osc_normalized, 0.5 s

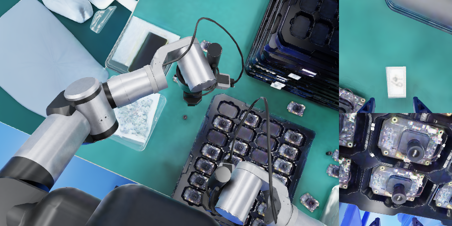R 135 -184 66, -17 -4 -98, 27 -96 -1, 29. L 437 26 44, 3 -10 -99, -92 -38 1, 36. Camera 177 -6 1002, 17 7 -98, 40 -92 0

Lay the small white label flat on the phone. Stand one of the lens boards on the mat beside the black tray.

[0.006, -0.020, -0.144, 0.000, 0.000, 0.000, 0.45, -0.023, -0.001, -0.151, 0.013, 0.000, 0.031, 0.32]
